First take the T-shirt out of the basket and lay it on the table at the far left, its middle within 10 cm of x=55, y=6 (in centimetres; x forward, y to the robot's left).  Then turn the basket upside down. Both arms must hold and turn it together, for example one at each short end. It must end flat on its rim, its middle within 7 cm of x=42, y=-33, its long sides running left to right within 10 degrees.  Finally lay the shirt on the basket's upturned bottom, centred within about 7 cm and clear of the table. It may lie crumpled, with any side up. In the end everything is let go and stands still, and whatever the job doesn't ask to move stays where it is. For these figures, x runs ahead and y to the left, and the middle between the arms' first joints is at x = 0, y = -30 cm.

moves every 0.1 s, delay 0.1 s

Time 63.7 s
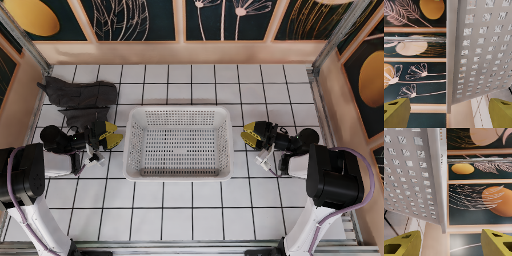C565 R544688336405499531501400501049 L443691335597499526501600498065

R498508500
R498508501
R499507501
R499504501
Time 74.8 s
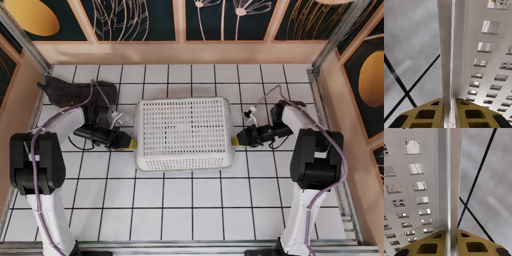C565 R538706332411542485539590520005 L454705328588545482542411484006

R501512477482494488495 L500512489487503508495
R501511478483494488495 L500511490489503508495
R501512478483494489495 L500512491489504507495
R501512478483493489495 L501511491488504507495
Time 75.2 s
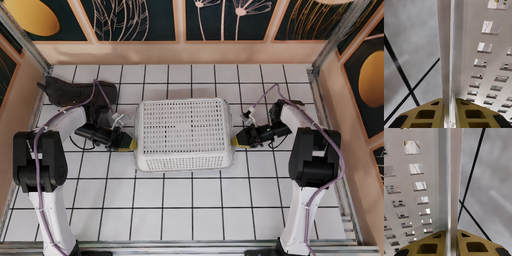C565 R538707332411543483541590514005 L454707328587545480544411490006

R501510478484493489495 L501510492490504506495
R502508478485493490495 L501508491491504506495
R501507477486493490495 L501506491492504505495
R502507478487493490495 L501505491493504505495
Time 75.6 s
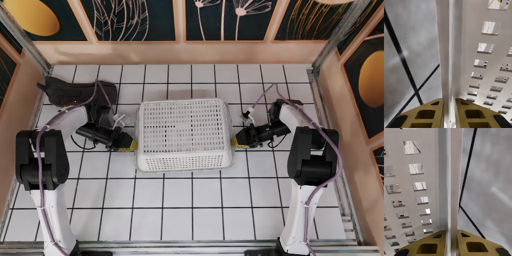C565 R538708332412543481542590511005 L454708328586546478545411494006

R502507477488493491495 L501505491494504504495
R502507479489493491495 L501505492495504504495
R502507481491493492495 L501503495497503502495
R502506484493494493495 L501501498
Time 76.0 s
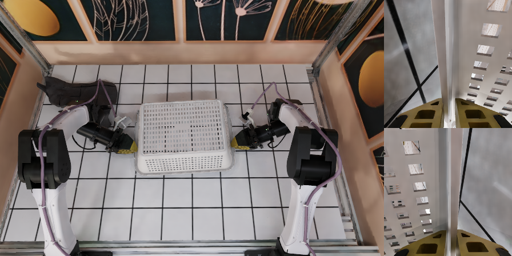C565 R538709330413544478544590505005 L454710326584547473549413498006

R502505487496495495495 L502499501
R502504491497496496495 L502497503503500499495
R501502494499497498495 L502497504503499498495
R501501496 L502496505503499497495
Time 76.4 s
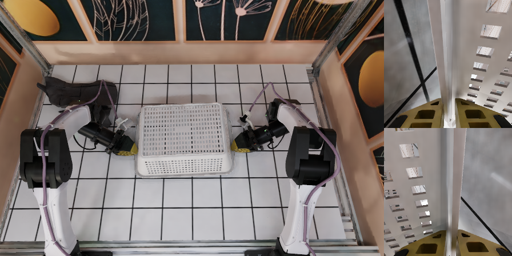C565 R538710327416547472548588503006 L454711324582549470551414499006

R500501498 L501496505503498497495
L501496506503498497495
L501495506502497497495
L501495506502497497495
